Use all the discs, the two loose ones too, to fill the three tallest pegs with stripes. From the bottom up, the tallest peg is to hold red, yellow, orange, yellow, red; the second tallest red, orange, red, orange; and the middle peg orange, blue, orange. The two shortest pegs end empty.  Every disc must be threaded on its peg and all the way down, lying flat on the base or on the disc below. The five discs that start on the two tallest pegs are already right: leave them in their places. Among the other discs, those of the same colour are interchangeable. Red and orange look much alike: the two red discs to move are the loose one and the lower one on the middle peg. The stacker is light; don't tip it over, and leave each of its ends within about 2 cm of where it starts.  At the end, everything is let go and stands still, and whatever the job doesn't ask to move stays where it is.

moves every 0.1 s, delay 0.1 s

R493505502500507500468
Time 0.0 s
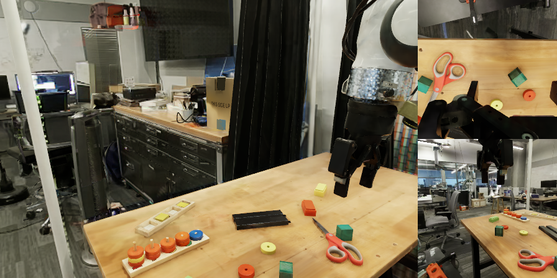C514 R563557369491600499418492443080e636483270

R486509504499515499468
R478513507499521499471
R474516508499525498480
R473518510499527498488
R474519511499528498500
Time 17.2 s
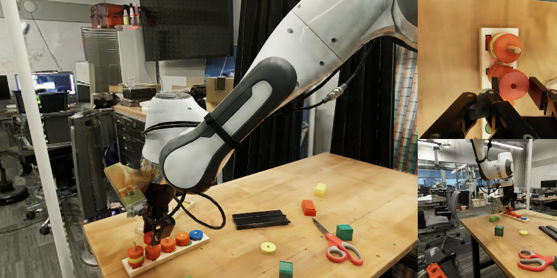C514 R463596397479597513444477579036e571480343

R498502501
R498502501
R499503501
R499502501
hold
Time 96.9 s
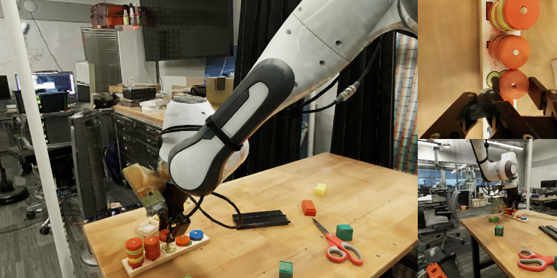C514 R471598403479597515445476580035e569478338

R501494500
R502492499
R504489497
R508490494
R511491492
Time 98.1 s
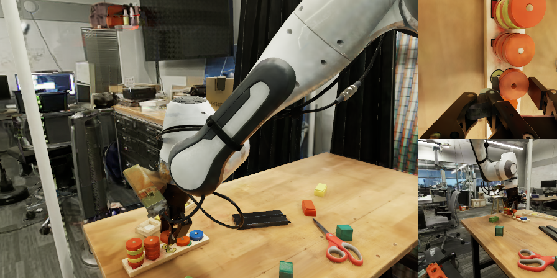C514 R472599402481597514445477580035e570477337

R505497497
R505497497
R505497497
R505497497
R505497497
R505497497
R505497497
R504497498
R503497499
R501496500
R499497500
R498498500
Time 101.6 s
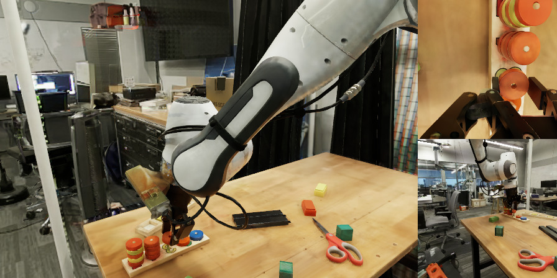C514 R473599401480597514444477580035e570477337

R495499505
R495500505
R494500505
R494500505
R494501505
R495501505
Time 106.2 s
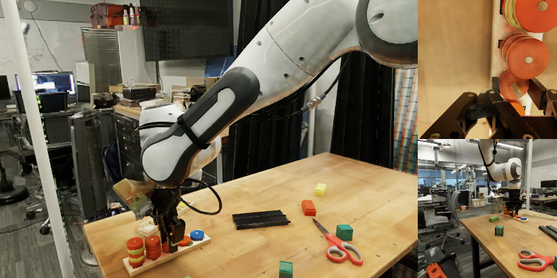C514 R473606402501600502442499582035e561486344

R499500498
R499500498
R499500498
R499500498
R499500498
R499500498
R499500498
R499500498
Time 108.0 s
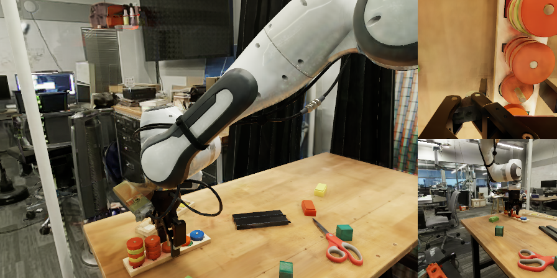C514 R472607401501600499442501581060e561486344

R500494502
R500495502
R501496501
R501497500
R501498499
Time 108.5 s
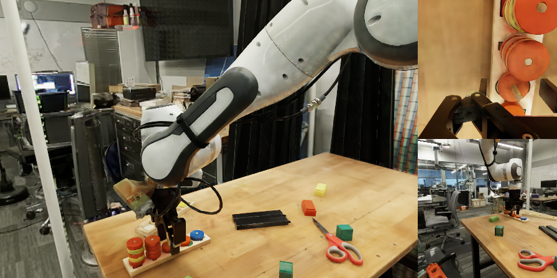C514 R472606402500600499442500581060e561486344

R501499498
R504492500
R506485501
R515485507
R524487512
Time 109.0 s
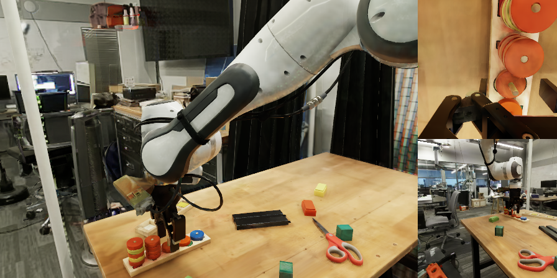C514 R472603403499600500442500581060e563485344

R534493517500501499500
R538498519
R537501517500502498500
R528502511
R522503508
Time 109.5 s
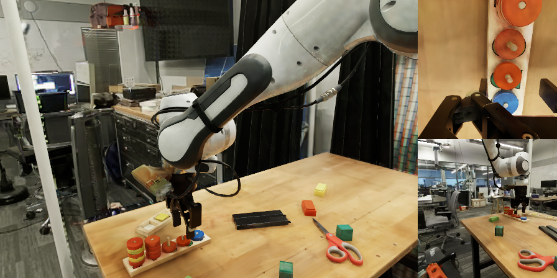C514 R483601411500600499443501582060e567482344

R519505506
R517505506
R515505506
R511506505
R508508504
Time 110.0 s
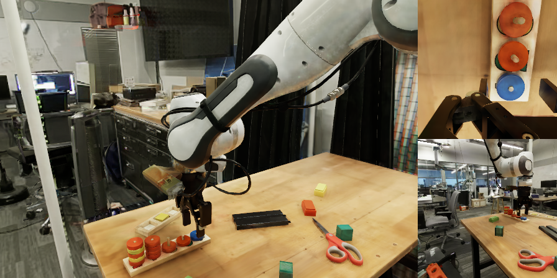C514 R488602413501600499443502582060e568482345

R506510502
R505512502
R504512502
R503510503
R502508504
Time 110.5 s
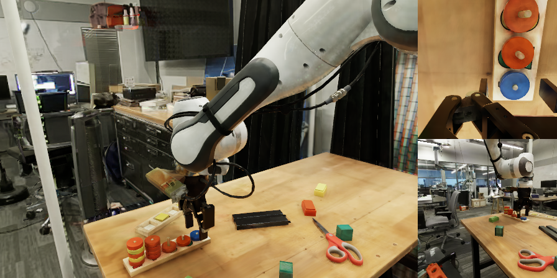C514 R489604412501600499443502582060e568482345

R502507504
R501507504
R501507504
R501506504
R501506503
R500505502
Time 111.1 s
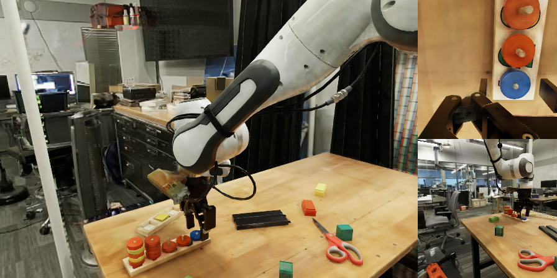C514 R490605413500600499443501582060e568482345

R499503500
R498501499
R498500499
hold
hold
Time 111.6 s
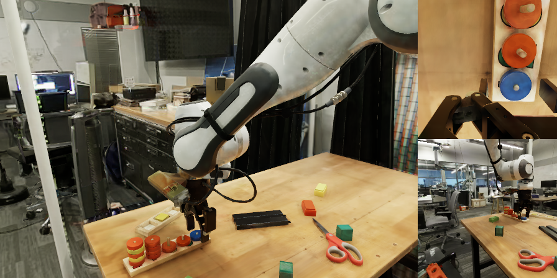C514 R489606413501600500443500582060e568482345

hold
hold
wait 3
R499500500500501500490
R499500500500501500490
R499500500500501500460
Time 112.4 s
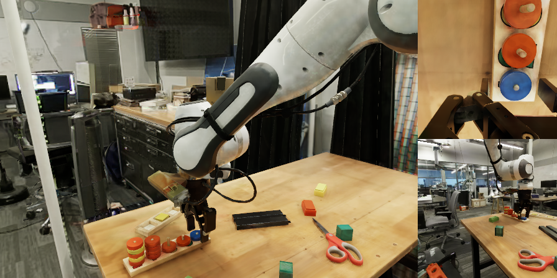C514 R490606413500600500443501582049e568482345

R499500500500501500460
R499500500500501500460
R500500500500501500460
R500500500500501500465
R500500500500500500465
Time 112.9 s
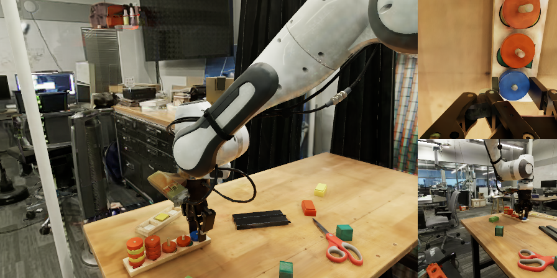C514 R489606413500600500443500582036e568482345

R500500500500500500465
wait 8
R500499500
R499497500
R499494500
R499491500
R500487499
R500483499
R501480498
R502478497
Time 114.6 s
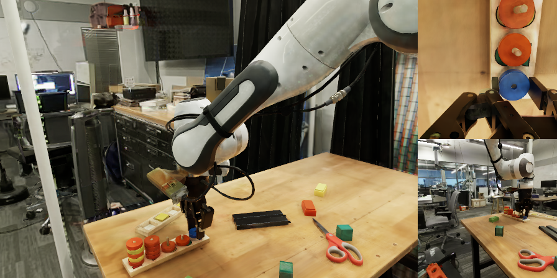C514 R488604415499600501444499583036e568482345

R502475494
R501473492
R493477483501500503490
R486483476504500507490
R481490469508500512490
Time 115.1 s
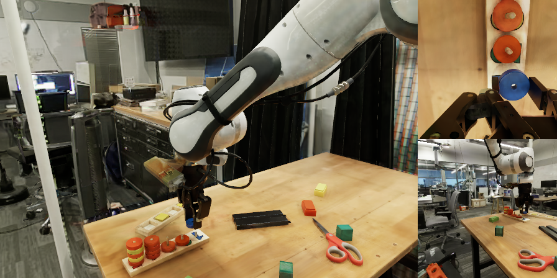C514 R485596414496600502444496583036e570480342

R483495465510500514490
R489497467509500513490
R495498471506500509490
R498497476504500505490
R499497481503500503490
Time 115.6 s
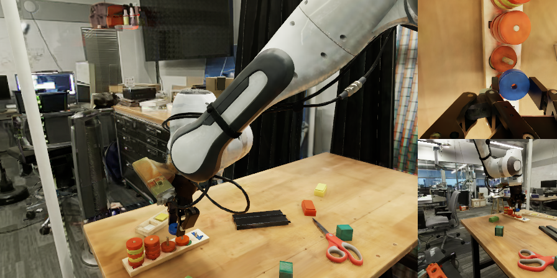C514 R476596405482598512446480582036e571477337

R498497484
R501497488
R502499493
R502501496
R502504498
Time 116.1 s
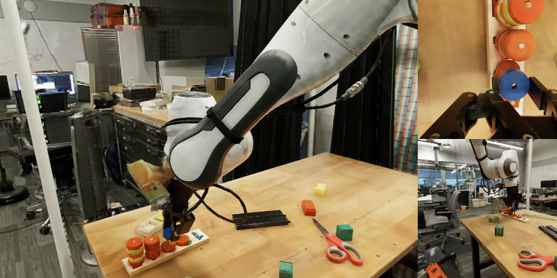C514 R474596402480597512447479582036e571476336

R500506498
R500507499
R500506499
R500505499
R501503500
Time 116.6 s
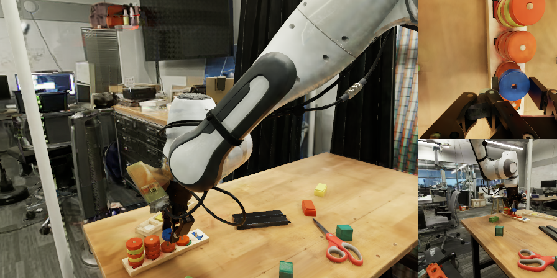C514 R473598401480597512447478582036e570477336

R501502500
R501502500
R501502500
R501502499
R501502499
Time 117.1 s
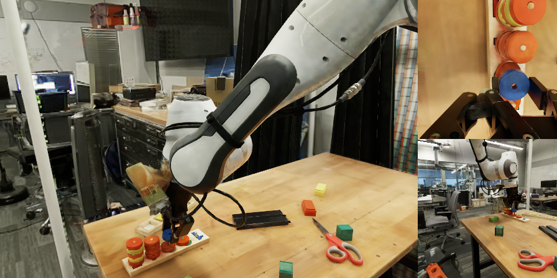C514 R473598402480597514446478581036e570477336

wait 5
R499499500
R498499501
R498500502
R498500502
R497500502
R497501503
R496501503
R495501504
R495501504
R494501504
R494501505
R493501505
R493501506
R492501506
R492501506
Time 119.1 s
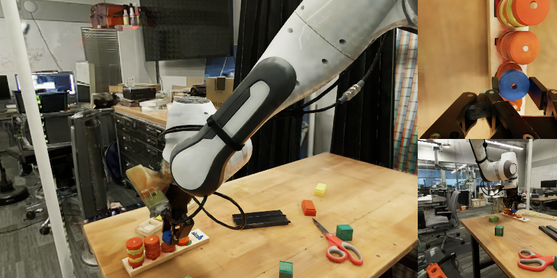C514 R473599402480597514446478581036e570477336

R492501506
R492501506
R493502506
R493502506
R493502506
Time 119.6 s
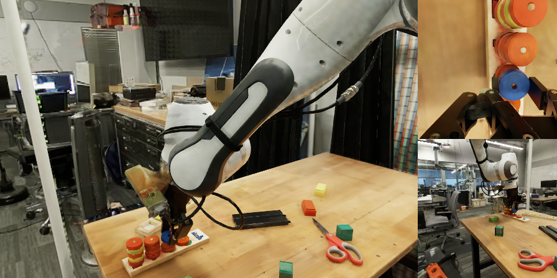C514 R472599402480597514446477581036e569478337

R493503506
R493504506
R494504505
R494504505
R495504505
R495504505
R495504505
R495504504
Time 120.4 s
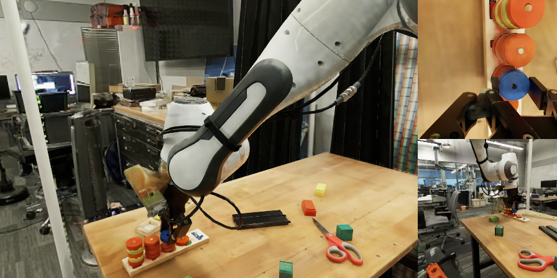C514 R471599403480597514446477581036e569478337

R497504503
R498502502
hold
hold
hold
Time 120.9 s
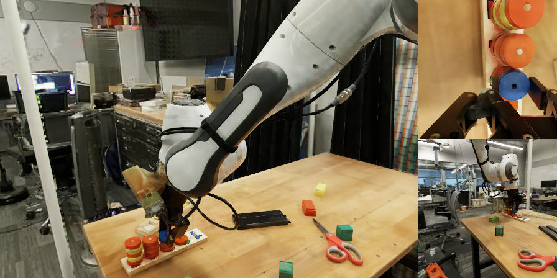C514 R470600404480597514446477581036e568479338

hold
hold
R501502500499500498490
R501503500498500497490
R501504500497499495490
R501505500496499494490
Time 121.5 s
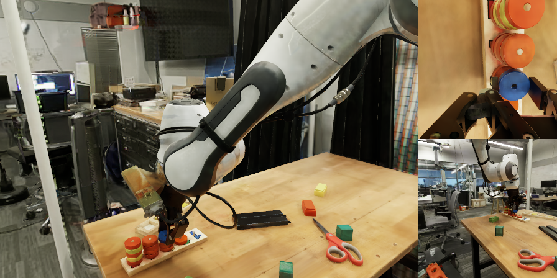C514 R470600404482598513445479581036e567480339

R500505500495499493490
R500506500495498493490
R501507499495498493490
R502507498495497493490
R503510498494497493490
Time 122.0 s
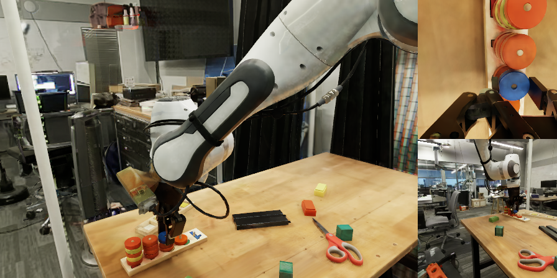C514 R471601404490599508444488582036e565482340

R503512497494497493490
R503512497495496495490
R503513497495496495490
R504512496494496494490
R503504497496496496490
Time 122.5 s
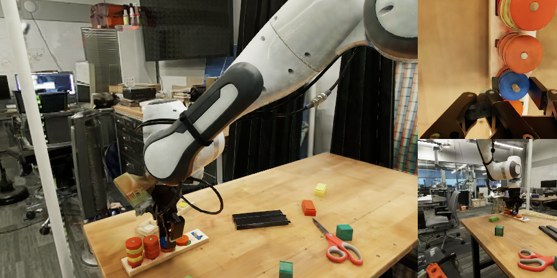C514 R472604403498600503443496582036e562484342

R503500496497497498490
R503500496497497499490
R503499496498497499490
R503500496498497500490
R502500496498497500490
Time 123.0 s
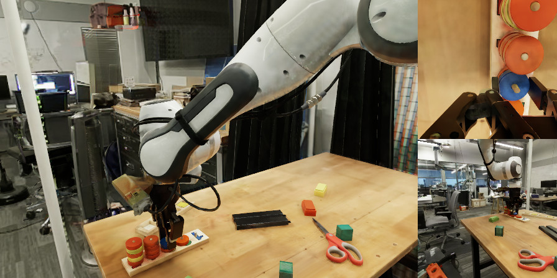C514 R472604403500600502443499582036e561485343

R502500496498497500490
R502500497498497500490
R502500497498498500490
R502500497
R502500497
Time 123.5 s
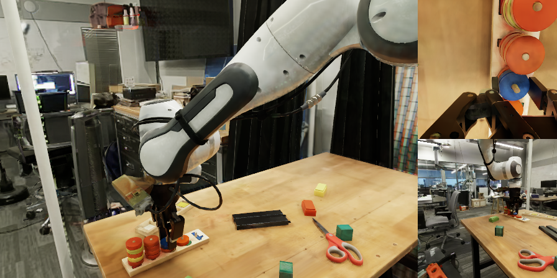C514 R472604403500600501441499581036e561485343

R502500497
R501500498
R501499498
R501499498
R501499498
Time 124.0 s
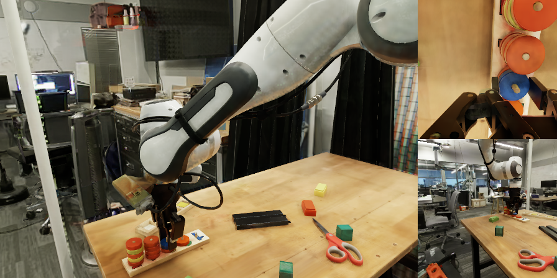C514 R472604402500600500441500581036e561485343

hold
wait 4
R501499499500500500525
R501499499500500500525
R501499500500500500525
R500498502501500501518
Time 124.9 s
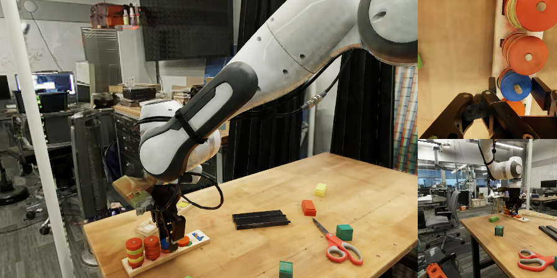C514 R473605401501600499441501580050e561485343

R499497504501500501510
R498497504
R498497503
R498497503
R498498502
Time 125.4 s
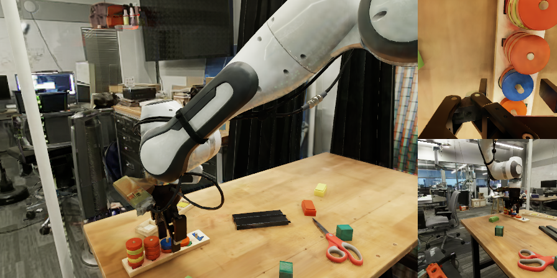C514 R473604402501600499441501581060e562485343

R498499502
hold
hold
hold
R502493502
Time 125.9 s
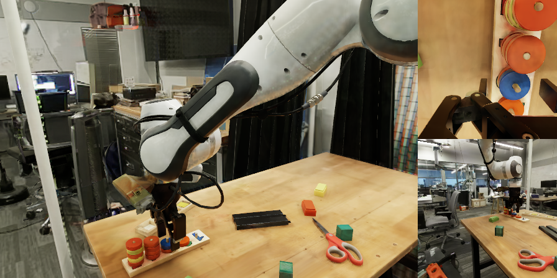C514 R472603402500600500441500580060e562484343

R504486503
R513485510
R520487513500502499500
R522492511
R522500508
R519506505
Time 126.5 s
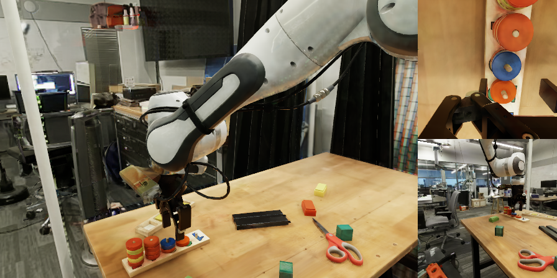C514 R476600407499600501442498581060e564483343

R516509503499501499500
R512507501
R507507500
R504508499
R503509499
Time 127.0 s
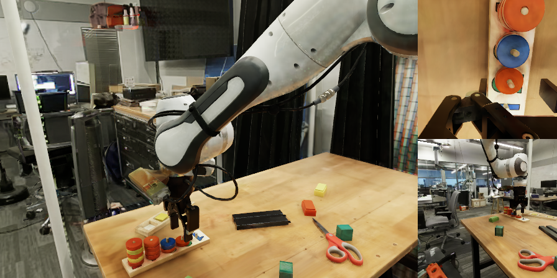C514 R480602408500600500442500582060e565483343

R502510499
R502512500
R501511501
R500509502
R500507502
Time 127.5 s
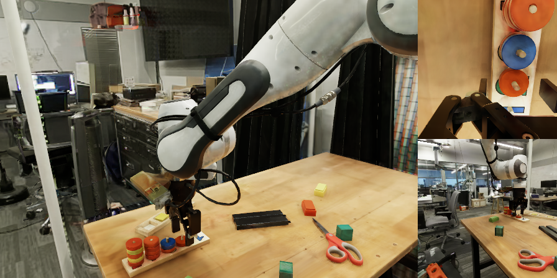C514 R481604407500600500442499582060e565483343

R499506502
R499506502
R499506502
R499505501
R498504501
R498502500
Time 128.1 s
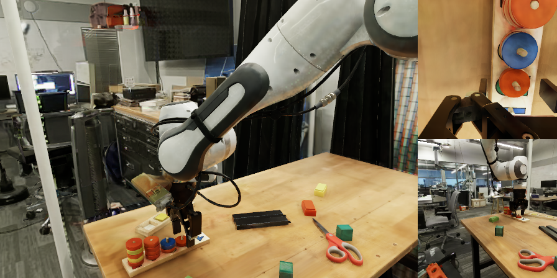C514 R481606408500600500442500582060e565483344

R498500500
R498499500
R498499500
R498498501
R499498501
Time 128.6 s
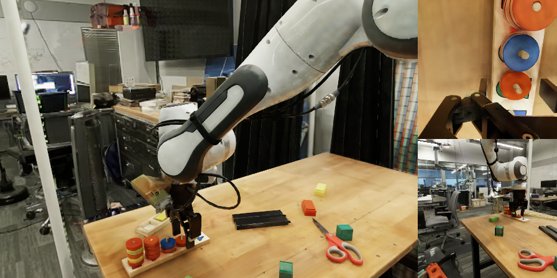C514 R481606408500600500442500582060e564484344

hold
hold
hold
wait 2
R500500500499501499460
R500500500499501499460
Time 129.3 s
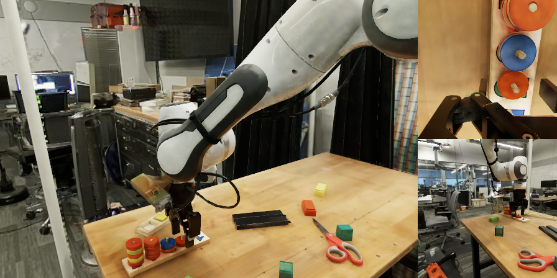C514 R480606408499600500442499582057e564484344

R501501500499501499460
R501501500499500499460
R501501500500500499460
R501501500500500500465
R500501499500500500465
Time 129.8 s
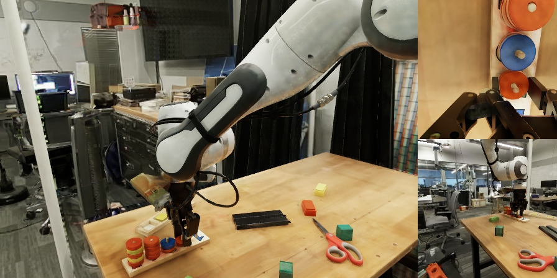C514 R480606408500600500443500582035e564484344

R500501499500500500465
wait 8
R501499499
R502498499499500499490
R502495499
R502492499
R501487499
R501482500
R500478501
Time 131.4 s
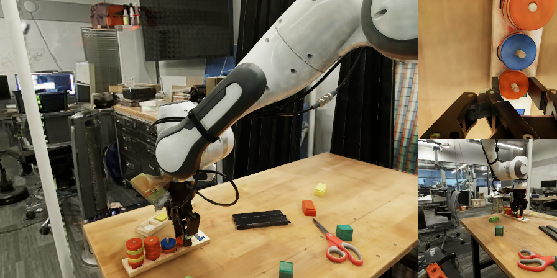C514 R481605408501600499443501582035e564484344

R500475501
R500473500
R501471499
R501469497
R501468495
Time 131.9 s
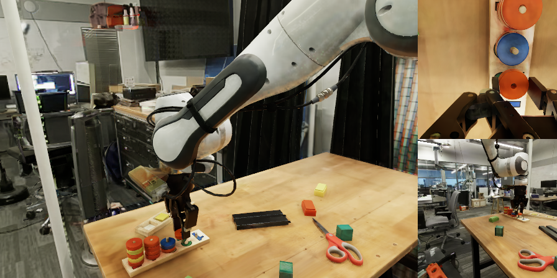C514 R480599408501600499443502582035e565482342

R497472489504500506490
R494477482508500512490
R493485477511500516490
R496491473512501517490
R502493475510502514490
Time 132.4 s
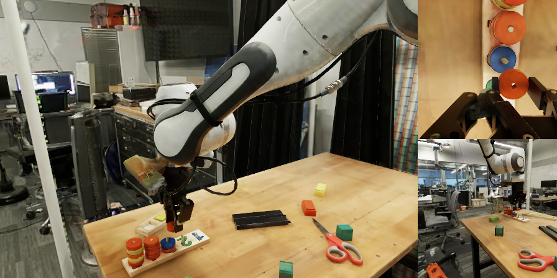C514 R474595404487599508443486581035e568479338

R505496481507502509490
R505497488505502506490
R504498494504501504490
R503497497503501503490
R502498498503501502490
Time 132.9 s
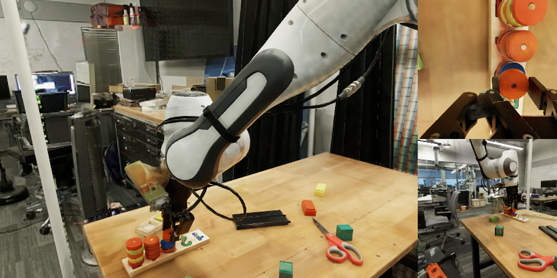C514 R474597401482598511444480581035e570477335

R501499500503501502490
R499501501503501502490
R499501501
hold
hold
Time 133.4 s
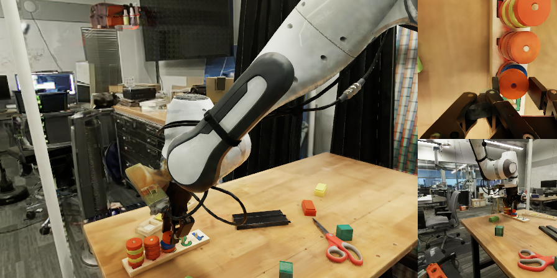C514 R473598401481597512445480581035e570477335

R500497501
R501496502
R501497501
R502497500
R503497499
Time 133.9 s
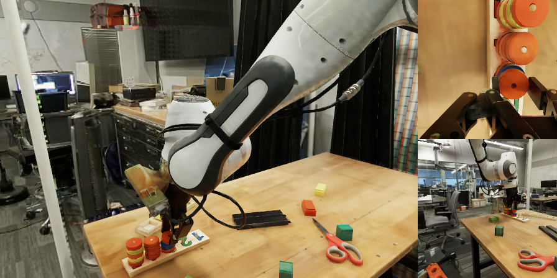C514 R473598401480597514445477581035e569477335

R503497499
R503497499
R503497499
R502497500
R501498500
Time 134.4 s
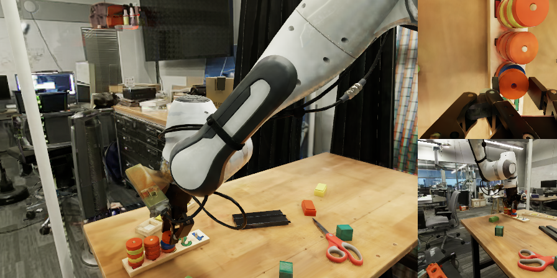C514 R473598401480597514445477581035e570477335

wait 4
R500502501
R500502502
R499503502
R499503503
R498503503
R498504503
R497504504
R497504504
R496504504
R495504505
R495504505
R494504506
R494505506
R493505506
R493505507
R492505507
R492506508
R491506508
R491506508
R490507508
R490507508
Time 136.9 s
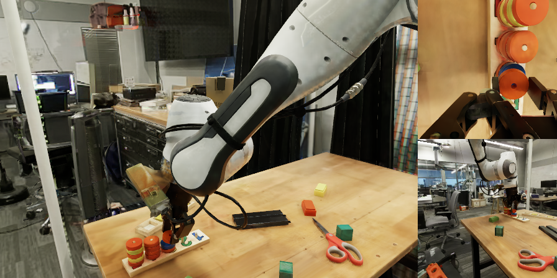C514 R473598401480597514446477581035e570477335

R490507508
R491506508
R491505508
R491505507
R491504507
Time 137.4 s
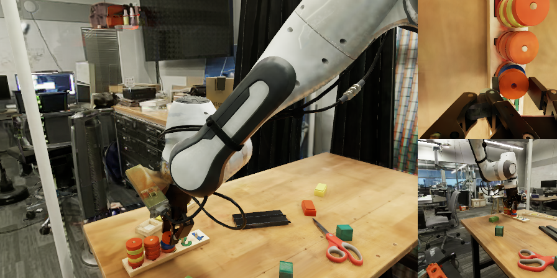C514 R473599401480597514446477581035e569477336

R493505506
R495505504
R498505502
R499502501
hold
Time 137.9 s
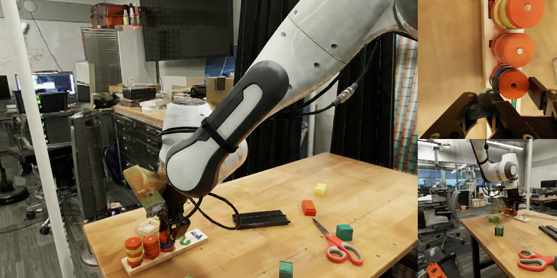C514 R471599403480597514446477581035e568479337

R501501498
R501501498
R501501498
R501502499498500498490
R500504499498499497490
R500505499496499495490
R500505499495499494490
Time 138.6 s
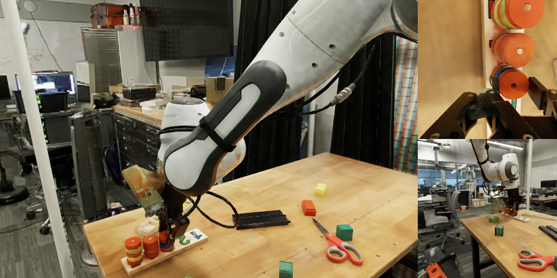C514 R471600404482597513445479581035e567479338

R500506499495499493490
R500506499494498493490
R501507499494498493490
R501507498494498493490
R502506497494498493490
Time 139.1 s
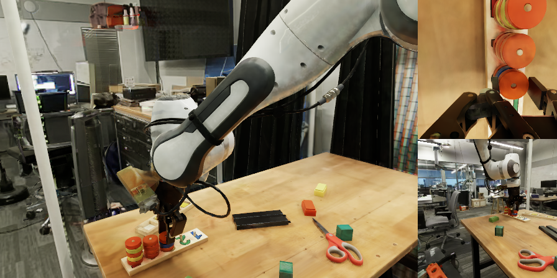C514 R471600404490599508444488582035e565481339

R502506496493497493490
R502505496493497493490
R502505495493497493490
R502503494494497495490
R502500493496498497490
